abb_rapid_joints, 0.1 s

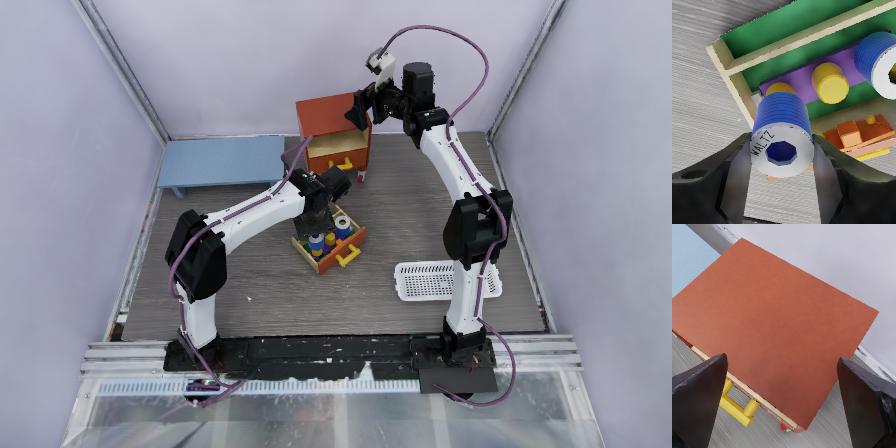R joints 13 117 114 -14 -32 -10, 552 -83 306, 65 71 -25, 74 -67 1, 76. L joints -47 111 94 -64 -19 -63, 288 37 113, 34 11 -93, 31 -95 0, 43. Camera -164 -24 929, 51 0 -86, -1 -100 -1
T_ROB_R: MoveAbsJ [12.8,116.9,113.7,-14.4,-32.4,-10.5], vmax, fine, tool0;
T_ROB_R: g_MoveTo 75.9;
T_ROB_L: MoveAbsJ [-46.6,111.1,94.4,-63.6,-18.8,-63.0], vmax, fine, tool0;
T_ROB_L: g_MoveTo 42.7;

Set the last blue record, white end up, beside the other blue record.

T_ROB_R: MoveAbsJ [12.8,116.8,113.5,-14.5,-32.2,-10.5], vmax, fine, tool0;
T_ROB_R: g_MoveTo 76.3;
T_ROB_L: MoveAbsJ [-46.7,110.7,92.9,-62.6,-18.7,-63.2], vmax, fine, tool0;
T_ROB_L: g_MoveTo 0.0;
